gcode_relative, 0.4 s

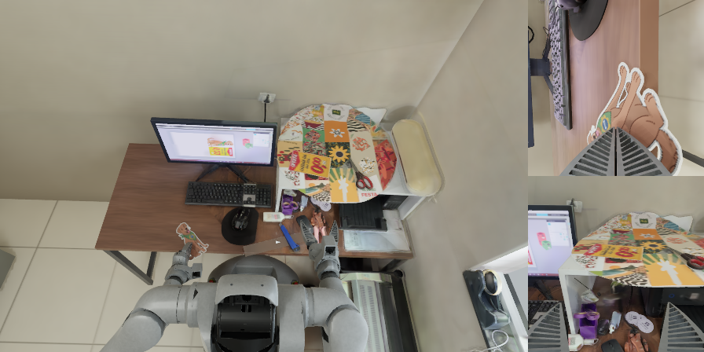R 354 -254 312, 93 1 -37, 1 -100 0, 119. L 365 301 12, 83 -2 -55, -55 2 -83, 0. Camera -124 -26 1400, 54 -1 -84, 1 -100 2

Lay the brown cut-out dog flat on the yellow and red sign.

T2 G91 G1 X-16.0 Y0.0 Z20.5 A-0.1 B-1.9 C-0.1 S0.0
